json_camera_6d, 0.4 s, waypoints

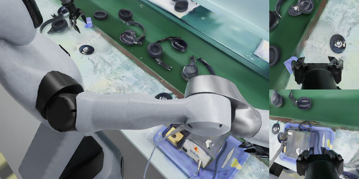R 420 229 812, -17 30 94, 79 61 -5, 26. L -325 -388 1320, 29 59 75, -33 80 -50, 89. Camera 971, 0 -54 -84
{"right": {"position": [0.420, 0.229, 0.812], "rotation": [0.589, -0.733, 0.339, 0.790, 0.611, -0.052], "gripper": 0.026}, "left": {"position": [-0.325, -0.388, 1.320], "rotation": [0.900, 0.103, -0.423, -0.328, 0.798, -0.505], "gripper": 0.089}}

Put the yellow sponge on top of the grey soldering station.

{"right": {"position": [0.336, 0.156, 0.848], "rotation": [0.275, -0.801, 0.531, 0.937, 0.346, 0.037], "gripper": 0.026}, "left": {"position": [-0.328, -0.318, 1.290], "rotation": [0.892, 0.092, -0.442, -0.335, 0.791, -0.512], "gripper": 0.089}}
